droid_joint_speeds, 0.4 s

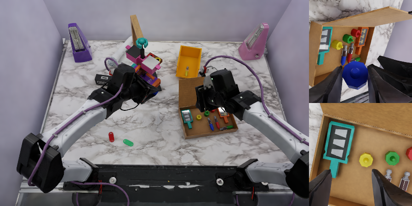R joints 29 70 55 -32 1 5, 282 -144 150, 59 32 -74, 41 -91 -6, 38. L joints -32 73 56 -17 7 -77, 300 55 205, 63 -53 -57, 32 -49 81, 23. Camera -175 60 936, 50 -1 -87, 0 -100 1

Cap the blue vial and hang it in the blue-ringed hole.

[-0.10, -0.06, -0.17, -0.10, 0.06, 0.06, 0.54, 0.00, 0.00, 0.00, 0.00, 0.00, 0.00, 0.88]
